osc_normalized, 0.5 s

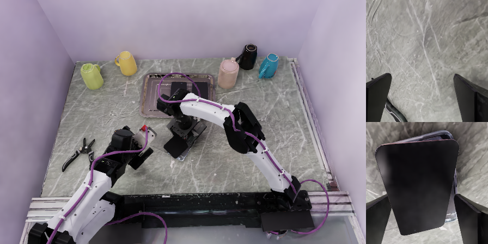R 285 40 22, 5 -18 -98, -72 -69 9, 84. L 231 249 82, 69 -17 -70, -60 -67 -43, 85. Camera -187 61 965, 51 -2 -86, -7 -100 -2

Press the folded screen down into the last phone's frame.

[0.001, 0.003, -0.005, -0.002, 0.003, 0.001, 0.25, 0.000, 0.000, 0.000, 0.000, 0.000, 0.000, -1.00]
